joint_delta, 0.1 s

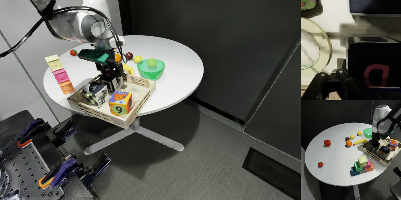R joints 4 32 9 -123 -9 153 6, 549 137 55, 0 0 -100, -26 97 0, 76. Camera 206 -426 480, 55 50 -67, 66 -75 -2

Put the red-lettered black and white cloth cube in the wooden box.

R498496500496501500498460
